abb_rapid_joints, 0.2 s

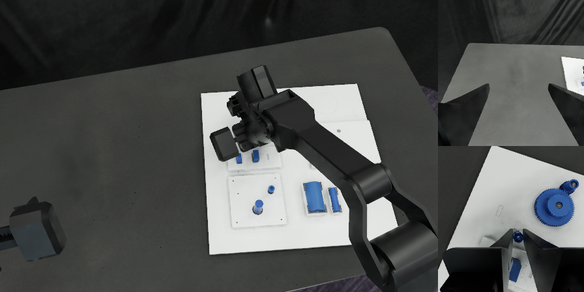R joints 11 127 97 -34 0 0, 516 -156 35, 42 8 -90, 18 -98 -1, 13. L joints -1 71 75 -44 0 -1, 357 241 291, 77 -2 -64, -1 -100 2, 86. Camera 152 -6 749, 44 -10 -89, -25 -97 -1
T_ROB_R: MoveAbsJ [10.5,127.4,96.7,-33.8,-0.4,0.2], vmax, fine, tool0;
T_ROB_R: g_MoveTo 12.9;
T_ROB_L: MoveAbsJ [-1.1,70.8,74.9,-43.8,0.3,-1.2], vmax, fine, tool0;
T_ROB_L: g_MoveTo 86.0;

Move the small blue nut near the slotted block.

T_ROB_R: MoveAbsJ [10.5,126.9,97.5,-35.1,-0.3,0.1], vmax, fine, tool0;
T_ROB_R: g_MoveTo 25.5;
